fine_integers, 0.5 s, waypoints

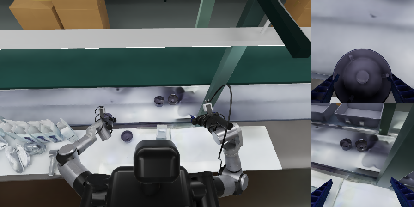R 439 -313 345, 78 23 -59, 26 -96 -2, 103. L 567 321 72, 70 12 -71, 17 -99 0, 86. Camera -100 -6 1321, 54 -3 -84, -4 -100 2
43913,-31272,34489,-26578,-3419,-13485,10340,56693,32091,7235,-28326,-2368,-11711,8629

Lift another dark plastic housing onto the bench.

43913,-31272,34489,-26578,-3419,-13485,10340,50242,31216,7390,-28373,-2108,-11804,8166
